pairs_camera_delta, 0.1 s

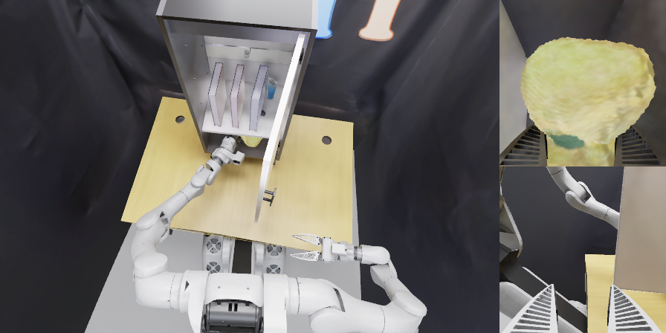R 191 339 1146, -97 -6 22, 14 -93 35, 70. L -30 -198 1379, 49 -72 49, -11 51 85, 93. Camera 1420, 1 -37 -93

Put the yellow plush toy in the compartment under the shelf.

R: position x=-8 y=-17 z=+8 rotation rx=-0.1 ry=+1.3 rz=+3.2 grip=-42 | L: position x=+0 y=+0 z=+0 grip=+27
